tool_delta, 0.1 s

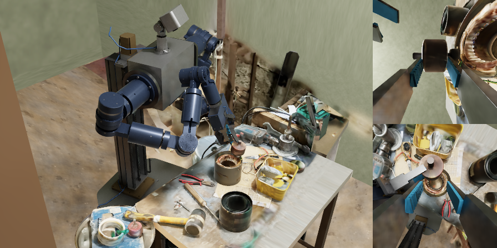R 175 1056 1463, 35 94 -3, -21 5 -98, 40. L 218 1126 1493, 34 12 -93, -12 99 9, 37. Base. Head 5 58. Camera 1295, 0 56 83, 100 0 0

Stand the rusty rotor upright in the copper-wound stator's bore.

R500500500500500500501 L504503498501501501463 B500500500 E499500
